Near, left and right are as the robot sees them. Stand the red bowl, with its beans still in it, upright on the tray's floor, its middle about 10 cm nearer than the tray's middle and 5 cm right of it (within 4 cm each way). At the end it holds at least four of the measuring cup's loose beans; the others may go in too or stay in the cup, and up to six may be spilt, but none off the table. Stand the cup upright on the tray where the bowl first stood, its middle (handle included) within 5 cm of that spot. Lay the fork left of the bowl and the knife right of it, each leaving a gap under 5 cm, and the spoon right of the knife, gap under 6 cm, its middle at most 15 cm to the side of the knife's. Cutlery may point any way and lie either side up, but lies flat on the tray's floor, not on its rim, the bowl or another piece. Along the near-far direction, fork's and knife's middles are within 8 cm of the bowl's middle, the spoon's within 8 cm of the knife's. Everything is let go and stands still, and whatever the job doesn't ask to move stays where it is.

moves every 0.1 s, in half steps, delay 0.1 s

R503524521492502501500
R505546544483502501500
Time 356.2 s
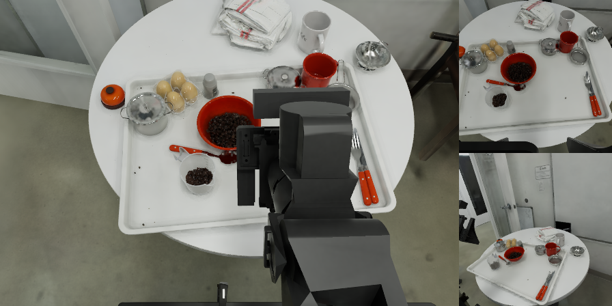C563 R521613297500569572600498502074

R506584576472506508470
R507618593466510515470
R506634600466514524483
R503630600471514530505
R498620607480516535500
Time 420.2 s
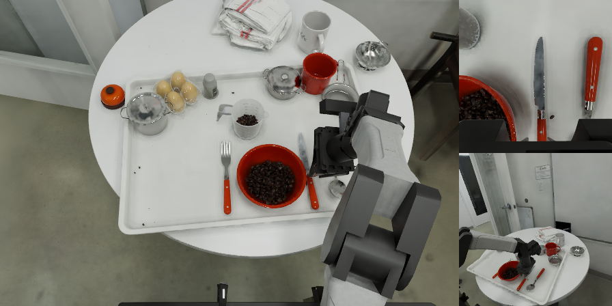C563 R553682327476593528597524503023

R436368434488530458540
R415388421490522462538
R416398417495516466517
R440408422501510474505
R460414433509504481500
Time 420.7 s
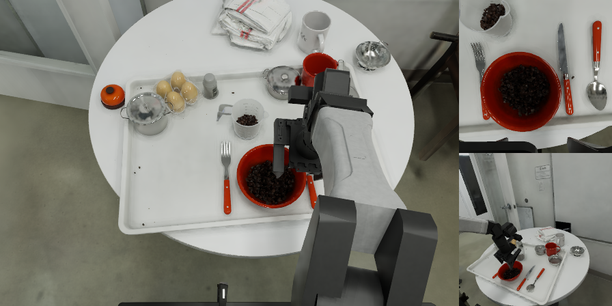C563 R532660315495597524600506497075

R488440458509504487500
R505466473505504488500
R516486485502506491500
R513494485499504492500
R513494485501504493500
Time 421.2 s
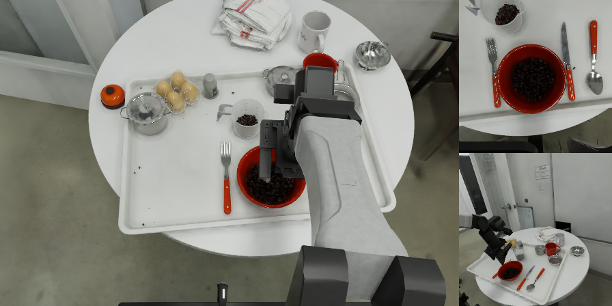C563 R530653312498596528600504496075

R513494485501502493500
R510492488502502494500
R508486499504502495500
R506484505505502497500
R503490505
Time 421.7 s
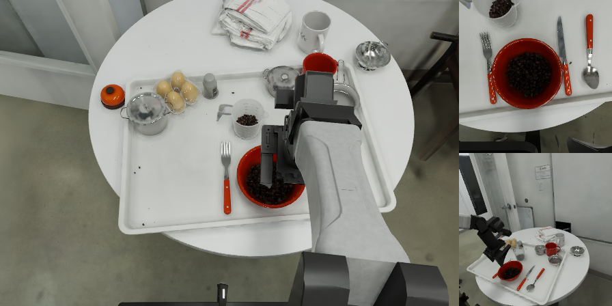C563 R531653309501596527600500495075

R502496504
R499500504
R499500504
R499500504
hold
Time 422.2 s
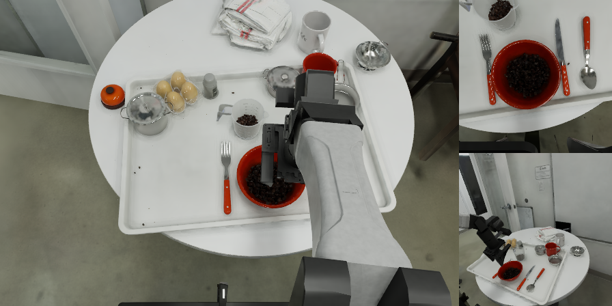C563 R532653309502596527600500494075

hold
hold
hold
hold
hold
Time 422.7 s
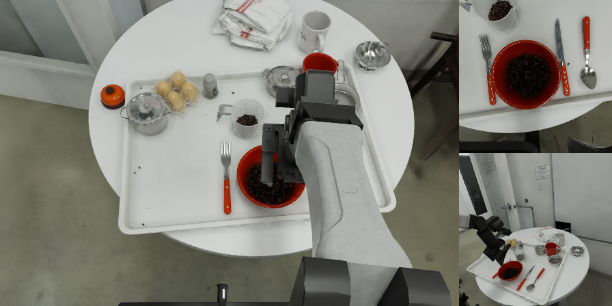C563 R532653309502596527600500494075

hold
hold
hold
hold
hold
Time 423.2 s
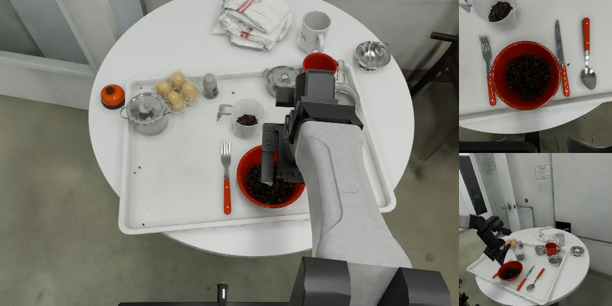C563 R532653310502596528600500494075

done
